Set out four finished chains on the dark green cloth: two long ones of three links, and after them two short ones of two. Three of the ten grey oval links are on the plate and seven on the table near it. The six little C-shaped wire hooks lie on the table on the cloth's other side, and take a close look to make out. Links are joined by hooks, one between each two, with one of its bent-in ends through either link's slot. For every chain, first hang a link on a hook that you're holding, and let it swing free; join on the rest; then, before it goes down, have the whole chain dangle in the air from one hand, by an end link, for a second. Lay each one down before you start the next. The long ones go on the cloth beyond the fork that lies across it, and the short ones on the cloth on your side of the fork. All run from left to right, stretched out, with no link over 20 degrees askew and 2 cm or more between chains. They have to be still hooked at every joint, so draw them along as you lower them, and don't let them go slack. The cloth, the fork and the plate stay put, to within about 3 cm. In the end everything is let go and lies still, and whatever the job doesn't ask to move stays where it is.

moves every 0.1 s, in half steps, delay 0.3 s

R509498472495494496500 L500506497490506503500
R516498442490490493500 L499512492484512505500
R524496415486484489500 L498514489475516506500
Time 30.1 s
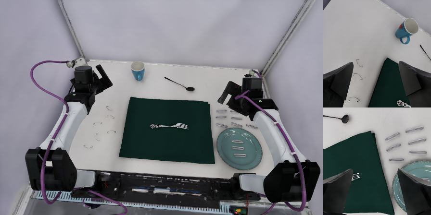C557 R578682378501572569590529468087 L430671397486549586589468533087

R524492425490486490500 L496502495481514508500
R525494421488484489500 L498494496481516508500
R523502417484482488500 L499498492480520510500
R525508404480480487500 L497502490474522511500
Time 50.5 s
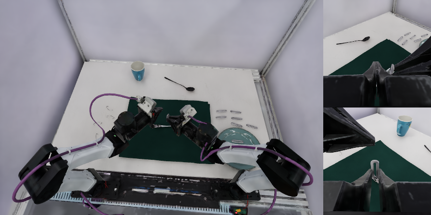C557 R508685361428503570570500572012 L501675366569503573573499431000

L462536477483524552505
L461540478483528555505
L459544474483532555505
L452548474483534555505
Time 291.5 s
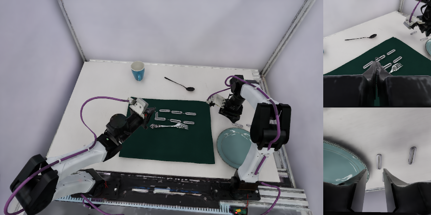C557 R594716377497600502535499594032 L493675366564503576576500436001

R520542480487498498500
R520542477487500498500
R519544474487500498500
R518542473486500499500
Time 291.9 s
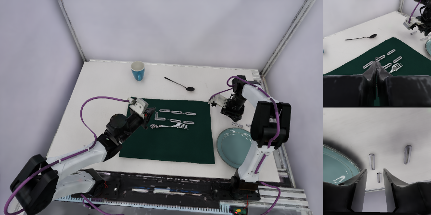C557 R597719380499600504535496594032 L493675366564503576576500436001

R515538471484500498500
R510534470484500498500
R509530469486500499500
R507526470486500499500
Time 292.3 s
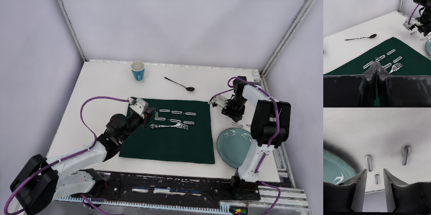C557 R599721380499600504535496594032 L493675366564503576576500436001

R507526470486500499500
R507526468486500499500
R506524469486500499500
R504518475490500500500
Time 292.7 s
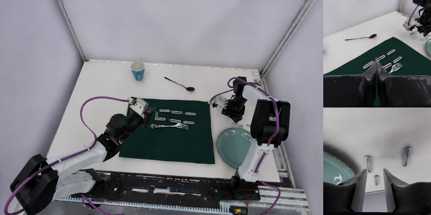C557 R599722380500600504534496594032 L493675366564503576576500436001

R502506487494500501500
R500500493
R499498494
R498498496
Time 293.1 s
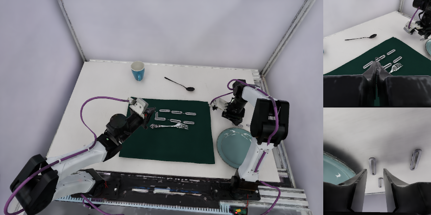C557 R600725377500600499534501594032 L493675366564503576576500436001

R497498498
hold
hold
hold
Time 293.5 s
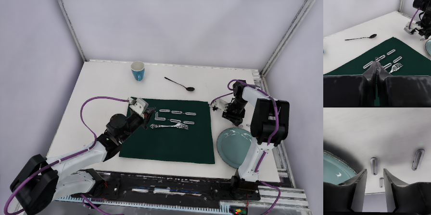C557 R600725377500600498535502594032 L493675366564503576576500436001

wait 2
R502502501501500498494
R503506500501500498494
R506510499501500498494
R506512499
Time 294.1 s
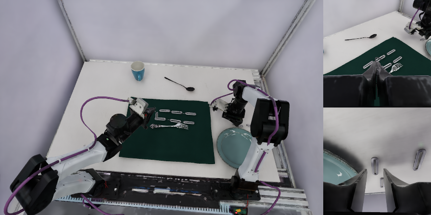C557 R600725376500600498534502594031 L493675366564503576576500436001

R506514505
R507516508
R507518510
R506518512
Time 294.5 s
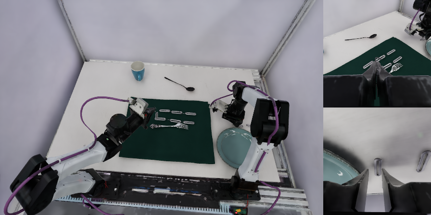C557 R600727375500600496534504594026 L493675366564503576576500436001

R506514512
R506512512
R506510509
R506510509
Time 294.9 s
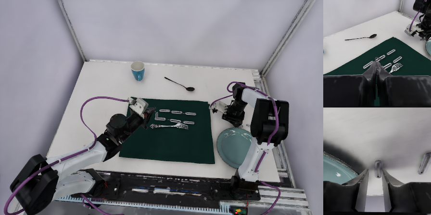C557 R600728375500600497534503594026 L493675366564503576576500436001

R507510508
R505508506
R505504504
R503504502
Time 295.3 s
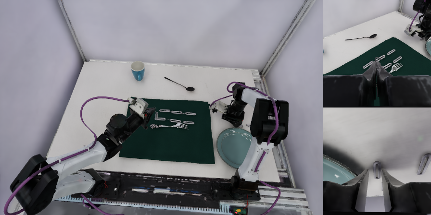C557 R600728375500600497534503594026 L493675366564503576576500436001

R503504502
R502504504500500500494
R503504502500500500494
R503502502500502500488
R501502498499502502489
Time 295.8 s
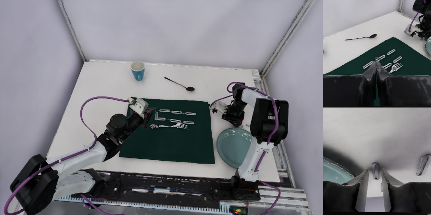C557 R601729376500600498534502594025 L493675366564503576576500436001

R500502497497502500490
R498502493497500500493
R498502493497500500495
R496502495497500500495
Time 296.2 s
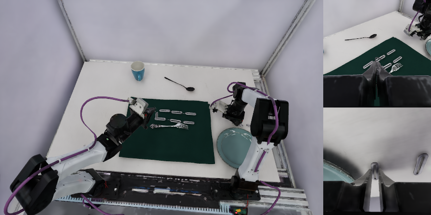C557 R601729377500600500534500594012 L493675366564503576576500436001

R496502495497500500504
R496502495
R498502496
R498502496
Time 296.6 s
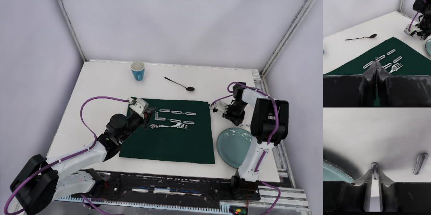C557 R601729377500600500535500594012 L493675366564503576576500436001

R498502496
R498502496
R498502496
R498502496
R498492496
R498482496
R497462498
R498442499
R488416506510504513500
R476396509522508527500
R449378501533514540500
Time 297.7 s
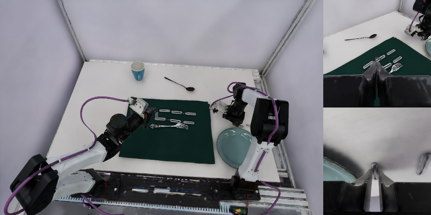C557 R601728375500600496534503594012 L493675366564503576576500436001

R424360498539516547500
R392360494541516549500
R367372480536514552500
R368400475527512548500
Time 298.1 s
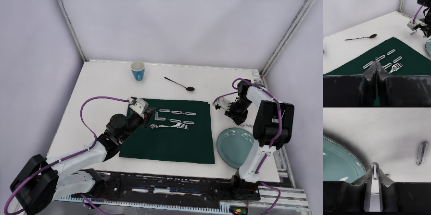C557 R599719374490600501538503592012 L493675366564503576576500436001

R371416478521508541500
R383426482519510537500
R414442488515510529500
R416440492519510527500
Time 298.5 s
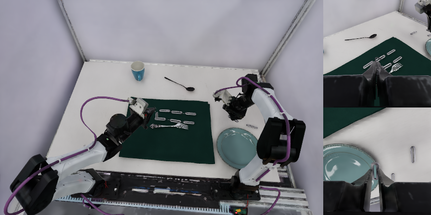C557 R585703372472594517544496590012 L493675366564503576576500436001

R414434498524510528500
R401430498525508529500
R415434503525506527500
R415432506527506528500
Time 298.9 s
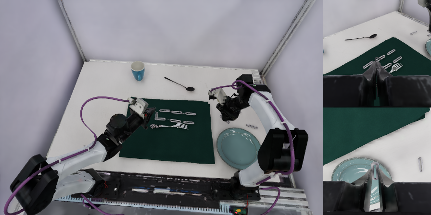C557 R573698368463591521548500587012 L493675366564503576576500436001

R414436505525508529500
R402432501527508531500
R414434505525506527500
R414430508527508528500
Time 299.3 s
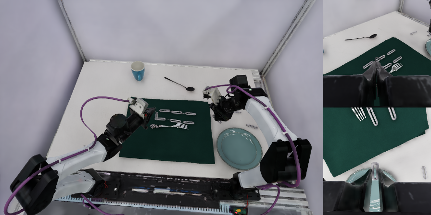C557 R562692365456586527552500586012 L493675366564503576576500436001

R413430509527510531500
R401428505529510532500
R417432507528508526500
R419426511529510527500
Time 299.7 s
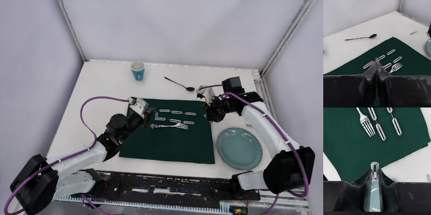C557 R550688363450580532554500584012 L493675366564503576576500436001

R419426514530512530500
R407424510531512531500
R419428511530510530500
R418422516531512531500
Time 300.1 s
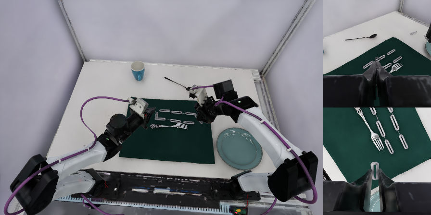C557 R540684361445575536555500583012 L493675366564503576576500436001

R418420518532514534500
R405414516534514538500
R418416513532512534500
R416412519534514538500
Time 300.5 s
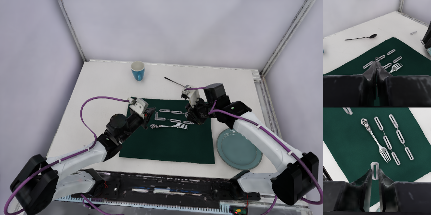C557 R528681360441568543558500581012 L493675366564503576576500436001

R415410523534516541500
R408412523535516544500
R420418520531512541500
R429424527526512535500
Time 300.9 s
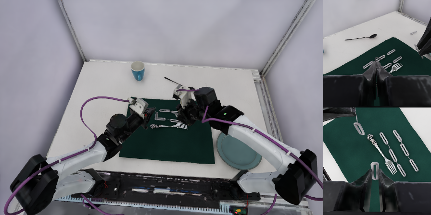C557 R517678359436560549561499580012 L493675366564503576576500436001

R439426531521510528500
R439426531519508524500
R439420527519504524500
R445406523521504526500
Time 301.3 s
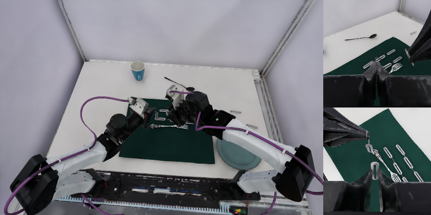C557 R507676360434552554563499577012 L493675366564503576576500436001

R452404521522504527500
R456406519521504526500
R458412519519502524500
R458414519519502524500
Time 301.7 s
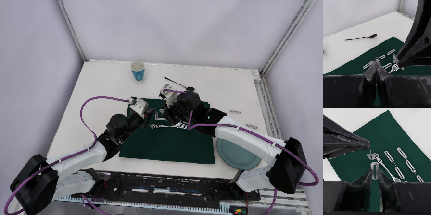C557 R502677361435552555564499577012 L493675366564503576576500436001

R460416517519502524500
R462418514520502523500
R466416512519502524500
R470414513519502524500
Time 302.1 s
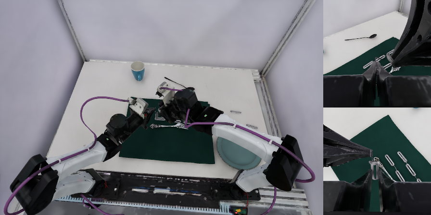C557 R500676362435552555565499576012 L493675366564503576576500436001

R475414513519502524500
R475414513519500524500
R476416512519500524500
R477422510518500523500
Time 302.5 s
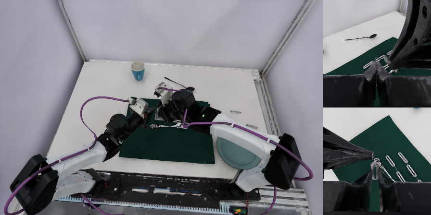C557 R498676363435552556565499576012 L493675366564503576576500436001

R482438507514500518500
R490456503510500513500
R499468502507500508500
R503482500505500504500
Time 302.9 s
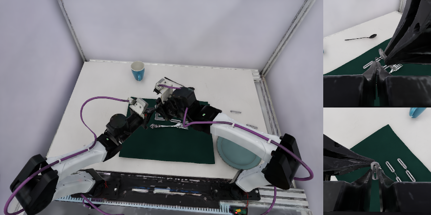C557 R495670364432545558565499576012 L493675366564503576576500436001

R503494500
R503504500
R500510500
R500510500
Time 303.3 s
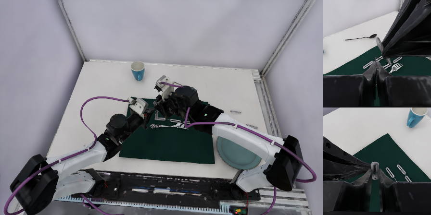C557 R495665364430539560565500576012 L493675366564503576576500436001

R500510500
R500510500
R500510500
R500510500
R501508498
R501508498
R500510500
R500508500
R500508500
R500508500
R501508498
R501506498
R501504498
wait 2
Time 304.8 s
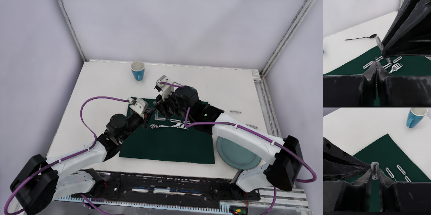C557 R495665364430540560565499576012 L493675366564503576576500436001

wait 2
R499504502
R498508503
R498512503
R496514505
R492508507
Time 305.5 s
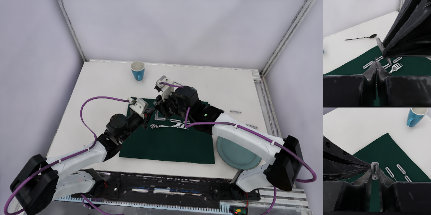C557 R495666364431540560565499576012 L493675366564503576576500436001

R489504512
R487500510
R485490514
R484478515505500506500
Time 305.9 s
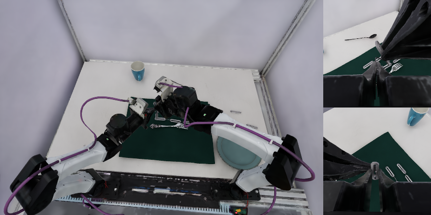C557 R495668365431542559565499576012 L493675366564503576576500436001

R484470515504500508500
R486474512504500508500
R491480508504500505500
R494484505504500505500
